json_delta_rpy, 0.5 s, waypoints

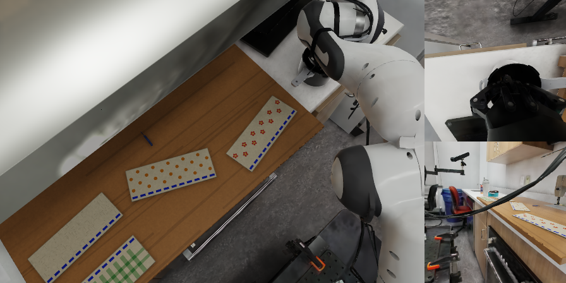R 545 -525 39, -2 -1 -100, 10 99 -1, 20. Camera 325 141 907, 28 -26 -93, -68 -73 0

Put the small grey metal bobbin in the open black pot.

{"arm": {"position": {"x": 7.3, "y": 6.1, "z": -0.9}, "rotation": {"roll": 0.6, "pitch": -0.8, "yaw": 1.9}, "grip": 0.00}}
